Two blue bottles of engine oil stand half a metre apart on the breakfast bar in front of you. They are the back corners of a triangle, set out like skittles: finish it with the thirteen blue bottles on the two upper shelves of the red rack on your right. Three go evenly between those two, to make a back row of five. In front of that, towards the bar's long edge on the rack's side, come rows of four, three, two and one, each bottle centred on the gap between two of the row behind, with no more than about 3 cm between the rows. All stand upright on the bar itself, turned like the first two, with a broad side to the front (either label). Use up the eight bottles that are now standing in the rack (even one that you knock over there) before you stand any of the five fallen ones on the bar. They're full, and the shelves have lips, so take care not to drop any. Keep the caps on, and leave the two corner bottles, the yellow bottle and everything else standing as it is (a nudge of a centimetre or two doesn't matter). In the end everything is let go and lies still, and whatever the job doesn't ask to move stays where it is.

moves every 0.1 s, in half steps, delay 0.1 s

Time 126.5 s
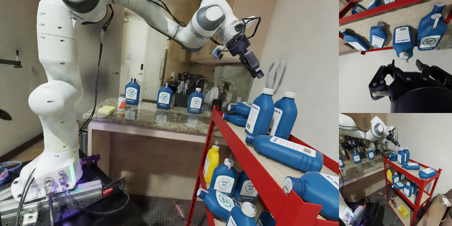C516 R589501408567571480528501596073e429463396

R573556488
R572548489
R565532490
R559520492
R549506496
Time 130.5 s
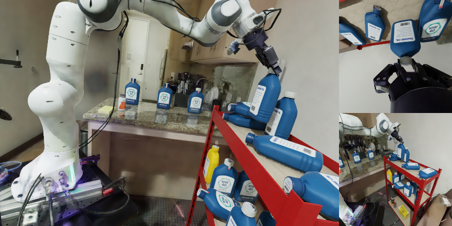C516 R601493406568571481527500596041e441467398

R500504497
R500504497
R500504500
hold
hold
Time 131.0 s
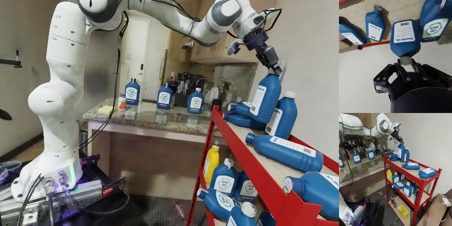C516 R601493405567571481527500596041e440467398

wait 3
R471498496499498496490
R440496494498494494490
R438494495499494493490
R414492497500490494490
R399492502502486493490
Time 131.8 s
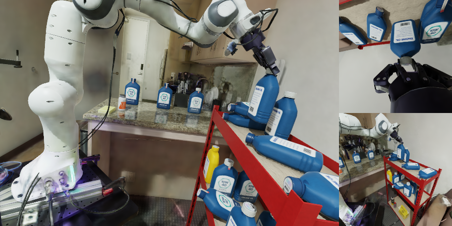C516 R598493405569570481525501597041e436465397

R386492505501484492490
R406496504500486494490
R401500513500484494490
R399502520500482494490
R393502528502478493490
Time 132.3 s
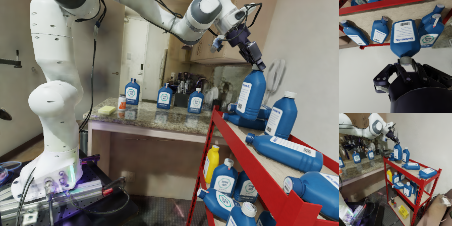C516 R584492405572568486518502598041e421461394

R411502525503482495490
R408502533503480495490
R408502543505476496490
R405504554505474496490
R421502546506478495490
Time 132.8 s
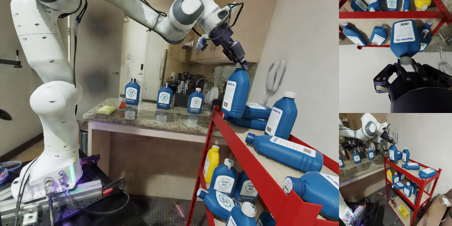C516 R568493411574567494505503600041e406461390

R425502553506478495490
R427502562505474496490
R424504572506472498490
R438502560506478498490
R443502566506476498490
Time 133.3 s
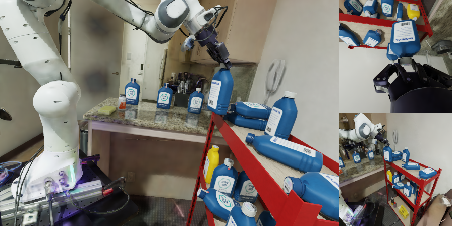C516 R558495420574567504493502600041e397462386

R449504572504474499490
R448506584504472499490
R457502570504478499490
R460502573504478499490
R464502578504476499490
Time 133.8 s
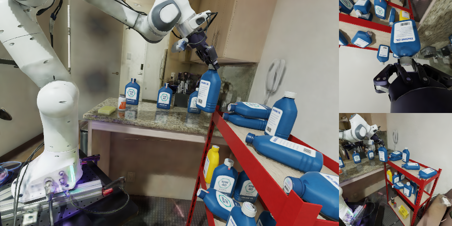C516 R549497433571569514479502598041e393463383

R464504588506474500490
R470502573506478500490
R475502576506478500490
R479504581503478500490
R481508592504474502490
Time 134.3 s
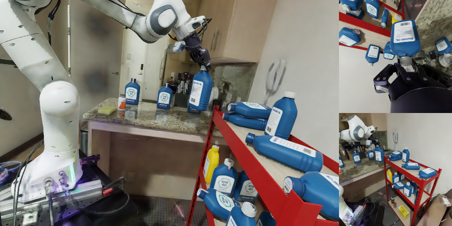C516 R544500446567570523466502594041e394463381

R486506577504480502490
R492506583504480502490
R497504586503480503490
R499502598503476503490
R504496583504482502490
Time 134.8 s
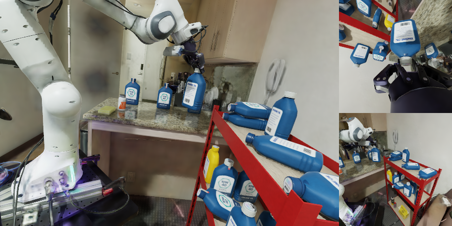C516 R540504460561572531453502589041e398462381

R508496587503482503490
R511498590501480502490
R509500600500478503490
R509498584503482503490
R508498587501482504490
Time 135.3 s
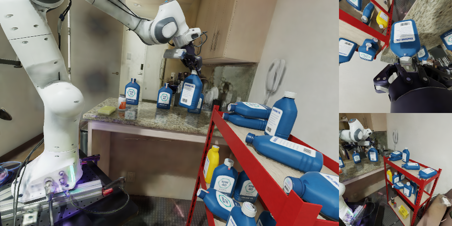C516 R538507475555574537442502582041e405461385

R507500591501480504490
R506502600501478504490
R506498584501482504490
R506502587501482504490
R504502591500480506490
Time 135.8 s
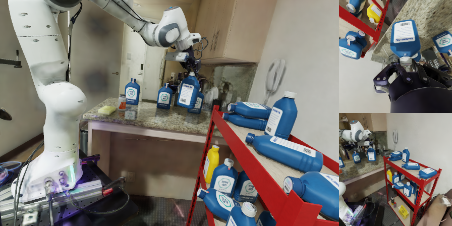C516 R538510489549576543433502574041e412461391

R503504600500478506490
R504500583500482506490
R504502588501482504490
R505504593501480504490
R503506602501478504490
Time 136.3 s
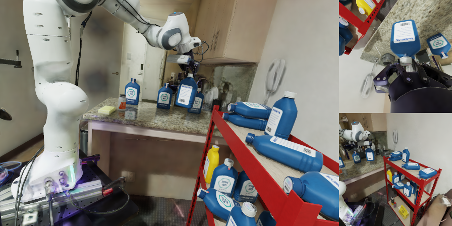C516 R537513503543577547424502565041e418461398

R503502584501482504490
R504504588501482504490
R504506591501480504490
R503506602502478506490
R503502587502482506490
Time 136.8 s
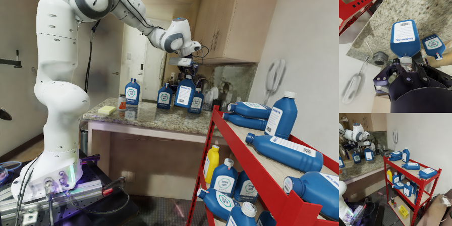C516 R536516517536579550417502555041e424463407

R502504592504482505490
R500506597503480503490
R498508606505476503490
R500506589505482503490
R502508592507480505490
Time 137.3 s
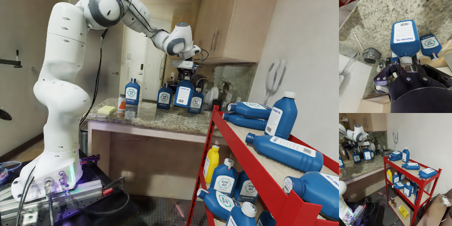C516 R535520532529579554410503544041e430467416

R502508595507478505490
R501510604508476504490
R503504587508482504490
R504508588511482504490
R505510593513478502490
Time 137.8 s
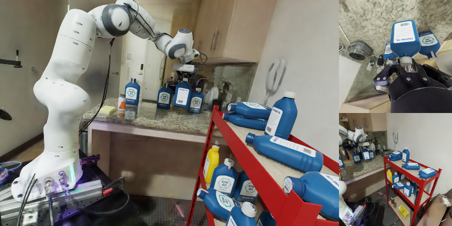C516 R534524548522578558405503531041e436473426

R505510598515476503490
R504516604517476504490
R507520607519478504490
R508516590517484504490
R510520583515490506490
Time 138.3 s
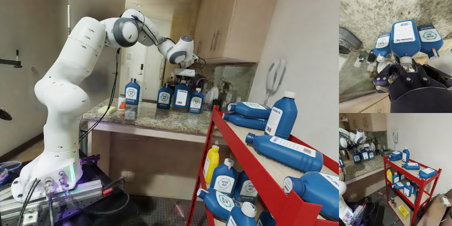C516 R532529564514575565402503517041e442480435

R512516573512496505490
R510512565512498505490
R511514551512500505490
R511516538510500505490
R510514528510502505490
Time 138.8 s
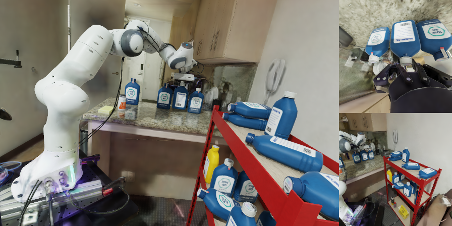C516 R532535572512574566401503514041e446487440

R510510521510502505490
R510502518511502504490
R507500515511502504490
R507500515511504504490
R506504513510504505490
